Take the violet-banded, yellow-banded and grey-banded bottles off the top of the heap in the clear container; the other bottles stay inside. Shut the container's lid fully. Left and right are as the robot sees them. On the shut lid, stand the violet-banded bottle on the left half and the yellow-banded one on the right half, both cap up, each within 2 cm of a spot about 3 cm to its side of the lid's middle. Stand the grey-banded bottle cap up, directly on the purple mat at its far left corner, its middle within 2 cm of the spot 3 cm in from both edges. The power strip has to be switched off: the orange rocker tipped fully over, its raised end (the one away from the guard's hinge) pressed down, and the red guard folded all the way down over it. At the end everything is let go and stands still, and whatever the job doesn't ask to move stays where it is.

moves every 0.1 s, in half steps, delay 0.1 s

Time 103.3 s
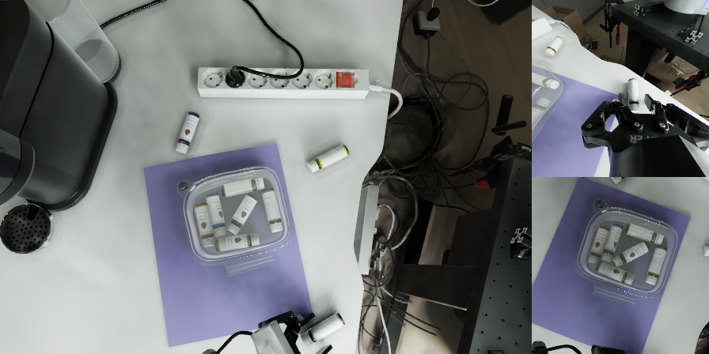C579 R524698222562569537550501413056e564564200

R504494496
R504494496
R506494497
R506494497
R506494497
R504494499
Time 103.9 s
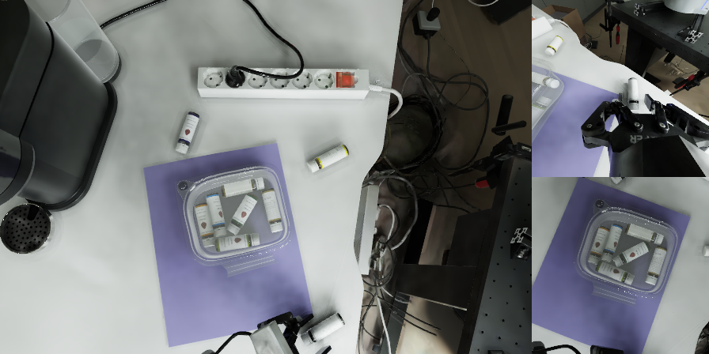C579 R524698221562569536550501413056e564563200

R506496500
R504498501
R506500503
R504500501
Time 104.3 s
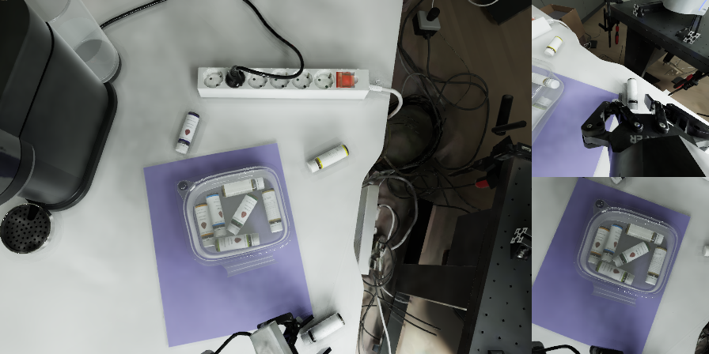C579 R524697221563569536549500413056e564563200

R504502501
hold
hold
hold
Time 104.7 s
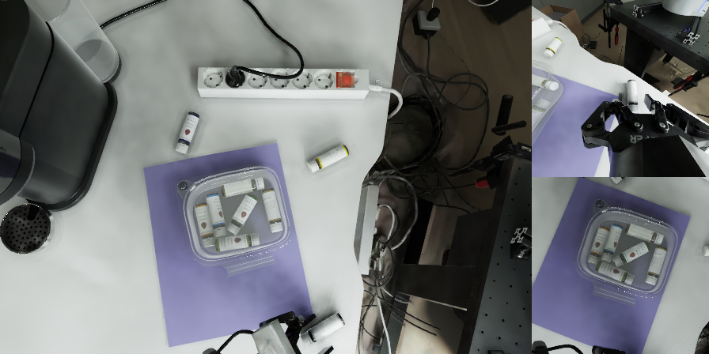C579 R525697221563569535549500413056e564563201

R497502497
R497502497
R497502497
R497502497499498501460
R499502499499498501460
R499502499500498500460
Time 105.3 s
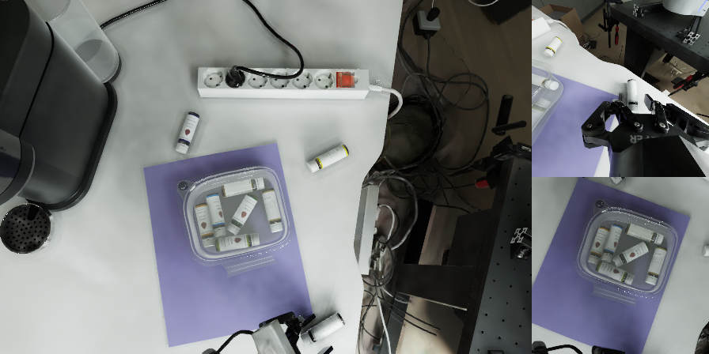C579 R524697221563569535549500413047e564563201

R500500500500500500461
R501500501500500500477
R501500501500500500477
R501500501500500500477
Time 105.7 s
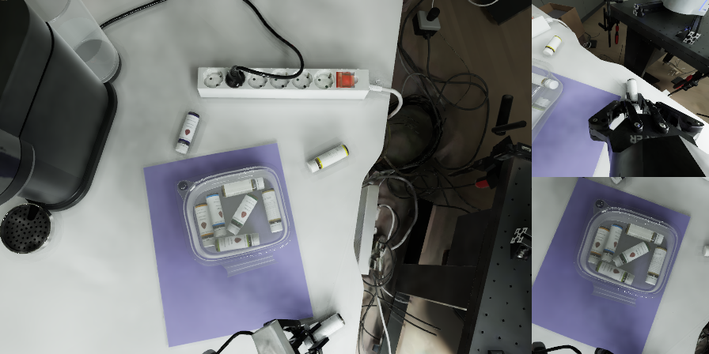C579 R524697221562570535549500413023e564562201

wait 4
R496474501497500503490
R490448502496498504490
R473440502483496514490
R456440502473494521490
R448446505463494529490
R446454503459494530490
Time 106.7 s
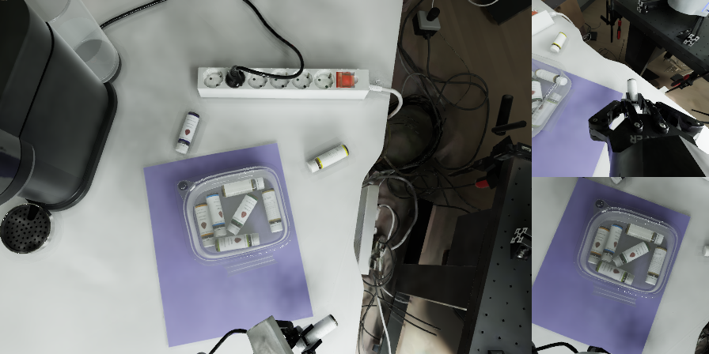C579 R519691221556577531552496415023e568556204

R446460503458494532490
R445464499458492532490
R445468496459492533490
R443470495459490533490
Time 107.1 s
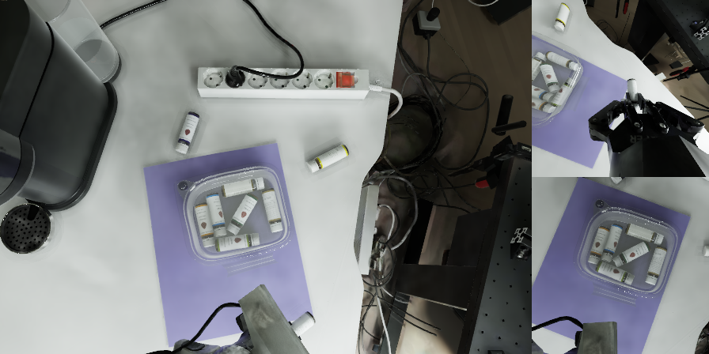C579 R510685222541590515557488419023e573547212

R442472493461490534490
R441474495461490534490
R438478495461490534490
R438482495462490536490
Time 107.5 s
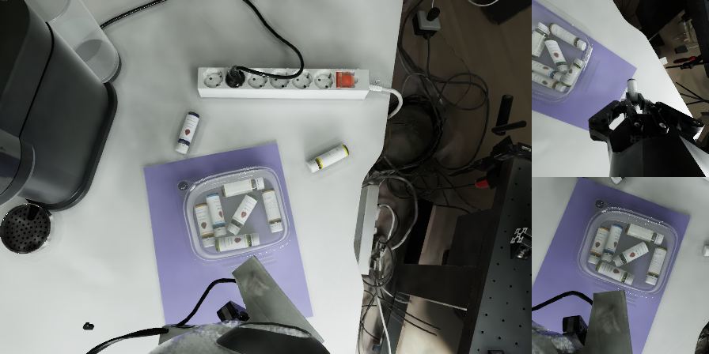C579 R500681222523597497564483425023e577542218

R436486496464488537490
R433490496464488537490
R433494496466488537490
R431498496466488537490
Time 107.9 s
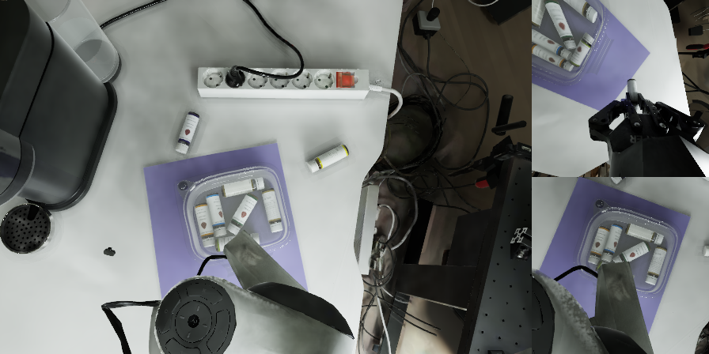C579 R490679222504598479571483432023e579540225

R426504495465490539490
R424512495465490539490
R418520498466490540490
R414526497466490540490
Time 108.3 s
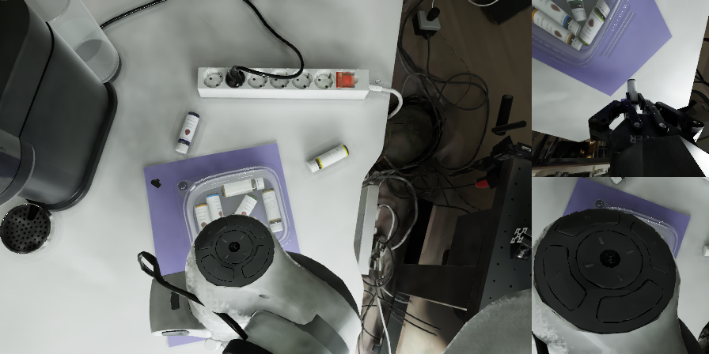C579 R482677222486592463578488439023e579541232

R426526495475492529490
R425524494476494527490
R424520492478496526490
R424516489476496527490
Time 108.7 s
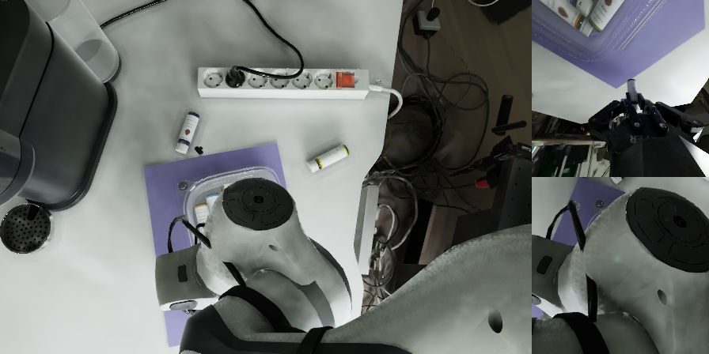C579 R476679223474584452582493444023e577545240

R433514491482498521490
R442520493483500517490
R450524493487500513490
R455526492487500510490
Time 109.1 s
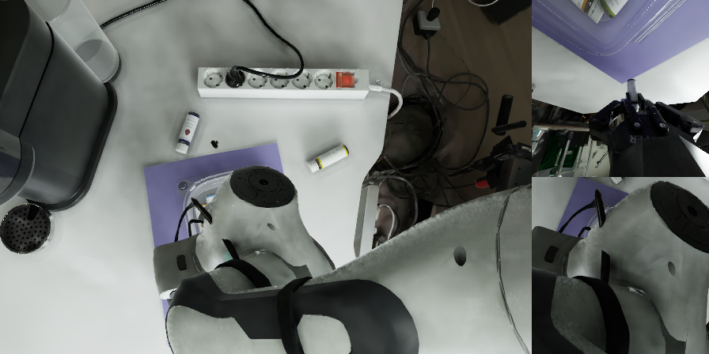C579 R471680223467578447584498446023e575549245

R457528492487500510490
R457526492487500510490
R456526493487502510490
R460522495489502509490
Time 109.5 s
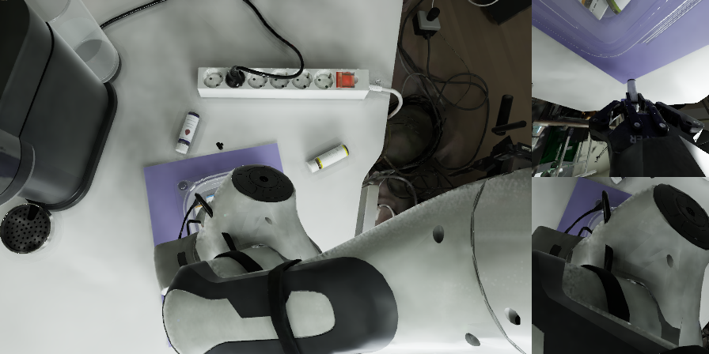C579 R469682223466576444585499447023e573552248

R463518495490502507490
R466514495492502506490
R467510493493502504490
R469508495493502504490
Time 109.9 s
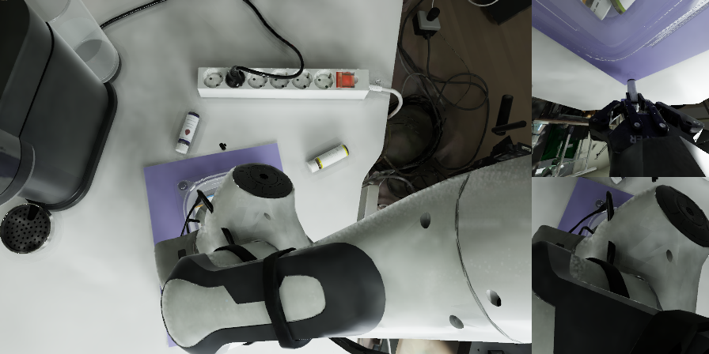C579 R468684223465574443585500447023e572554249

R470508493493502504490
R474510495494502503490
R482510496
R489506497
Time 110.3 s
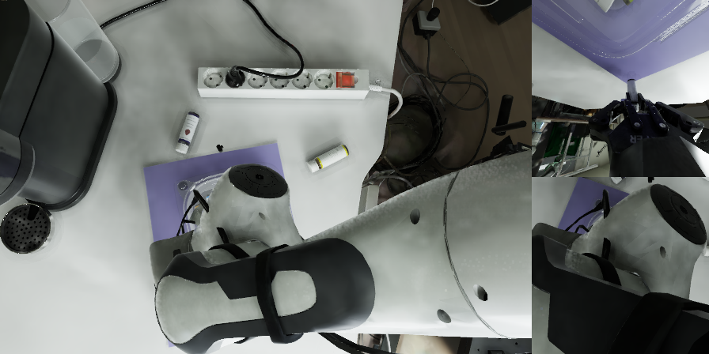C579 R465684222463573442584500446023e571555250

R496500499
R501494499
R504492499
R506492497
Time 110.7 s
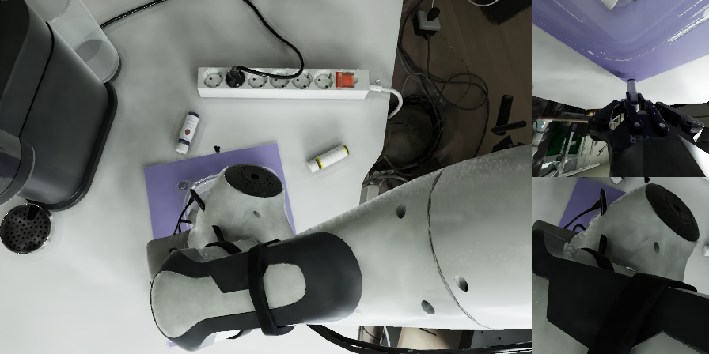C579 R463686222462572442584500446023e570557251

R507494499
R506494500
R507494501
R507494501
R507494501
R507496501
R507498501
R510500501
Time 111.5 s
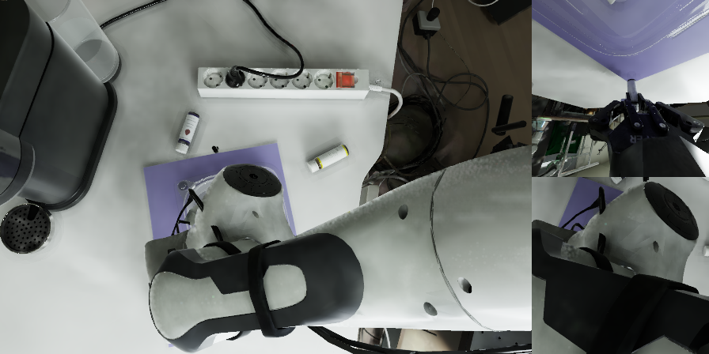C579 R463685222462572441584500446023e570557250

R510502501
R507502501
R504502501
hold
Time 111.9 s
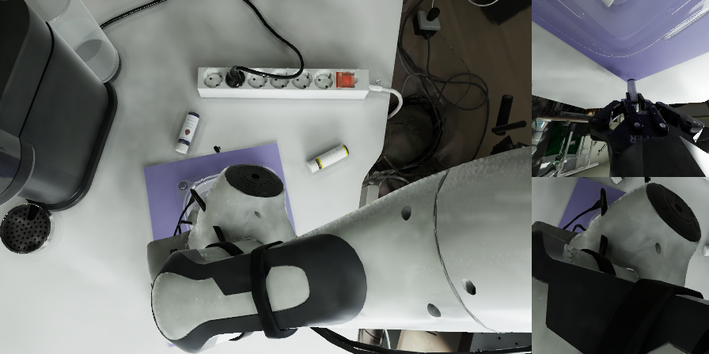C579 R464685222463572441584500446023e570556250

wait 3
R497506500
R499512501
R499518501
R497524500
R496528499
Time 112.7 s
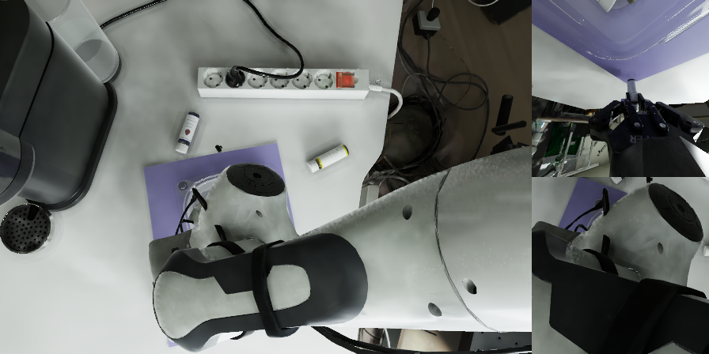C579 R465685222463572442584500446023e570556250

R493526499
R491524497
R490522499
R490520499
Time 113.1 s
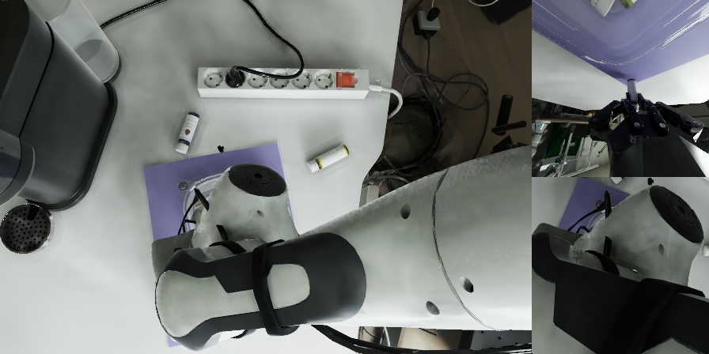C579 R466686222464572441584499446023e570557250

R489518500
R489518500
R487518499
R486514500
R484508502
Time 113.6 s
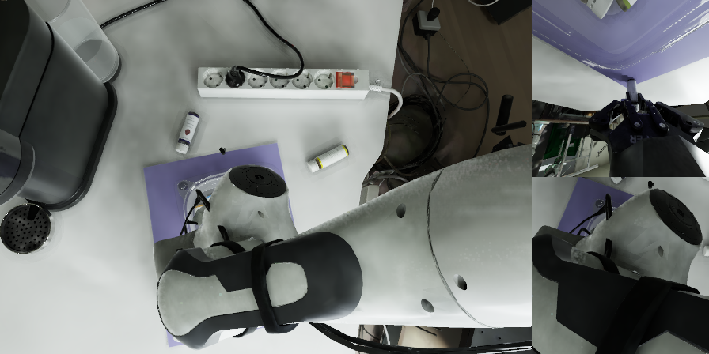C579 R466688222464572441585499447023e570558251

R487504502
R492504500
R496504499
R497504497
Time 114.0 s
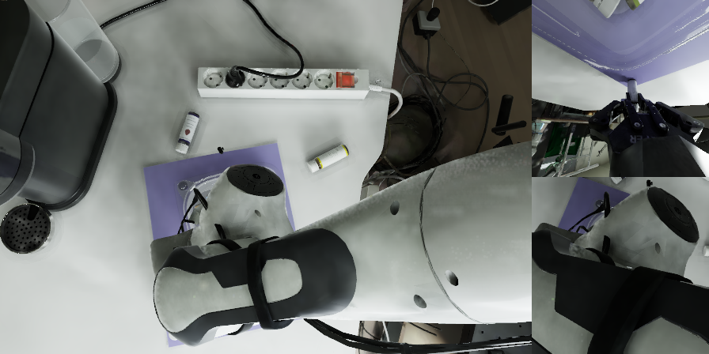C579 R464688223463572441584500446023e569559251

R500504497
R500504497
R501504499
R501504499
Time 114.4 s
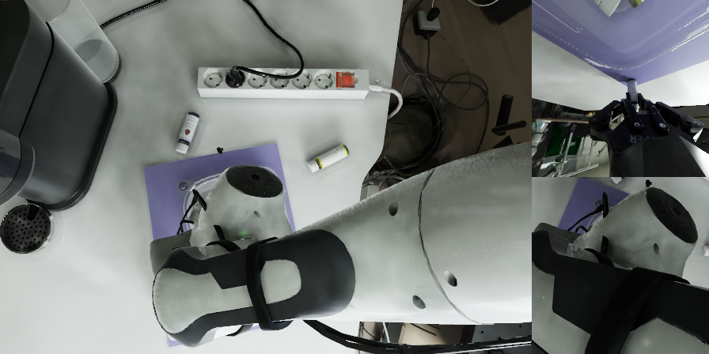C579 R464688222463572442584500446023e569559251

R501504499
R501504499
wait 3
R501502499500500500533
R501502499500500500533
R501502499500500500533
R501500499499500499524
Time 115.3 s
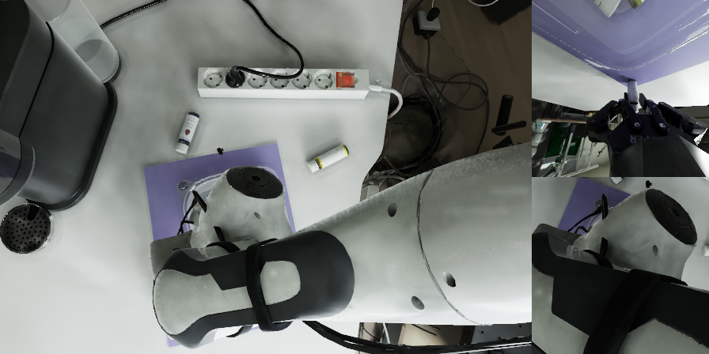C579 R464689222463572442584500446038e569559251

R500492500499500501511
R497484503
R500484503
R503486503
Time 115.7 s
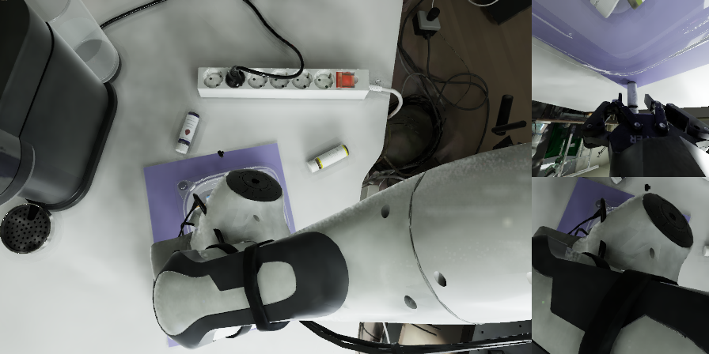C579 R464690222463572442584500446056e568560251

R506488503
R507490501
R507490501
R508492500
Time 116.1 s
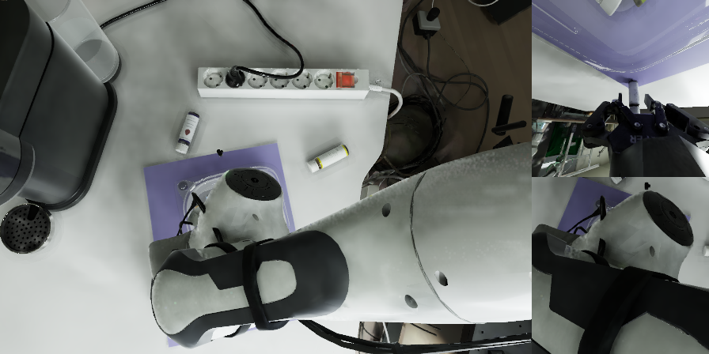C579 R463690222462572442584501446056e568560251

R510494498
R511498497
R511500497
R508500497
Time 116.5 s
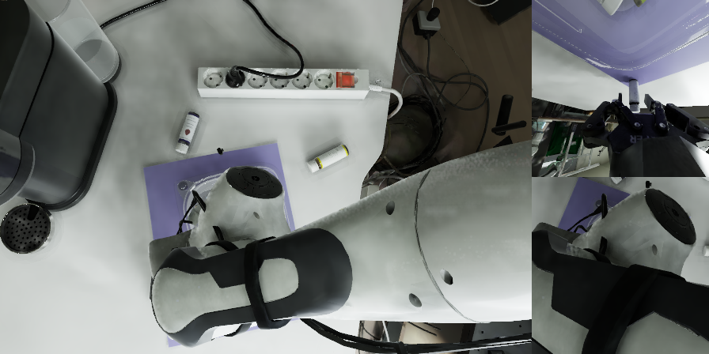C579 R463689222462572442584501446056e569559251

R504500499
hold
hold
hold
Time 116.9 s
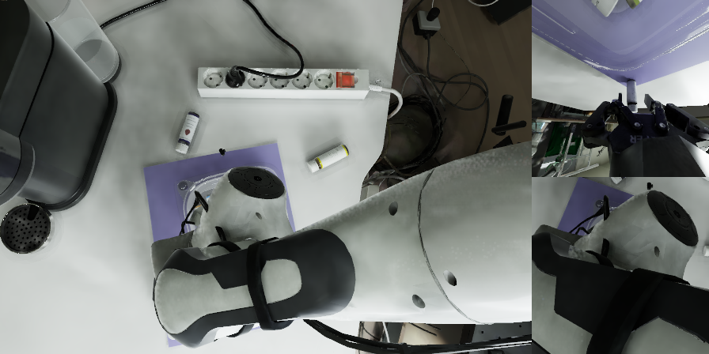C579 R464689222463572442584500446056e569559251

hold
R507474513
R516446527
R517426554510498496500
R519414578520498491500
R515434593531496486500
